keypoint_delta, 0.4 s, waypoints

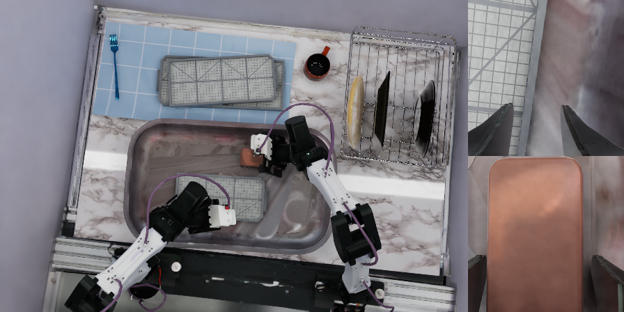R 77 1469 199, -79 61 3, 8 4 100, 67. L -73 1432 17, 61 79 0, 10 -8 -99, 32. Camera 1505, 0 99 14, 100 0 0

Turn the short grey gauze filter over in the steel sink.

R503498503498495495496494504 L510499505513485485529478494
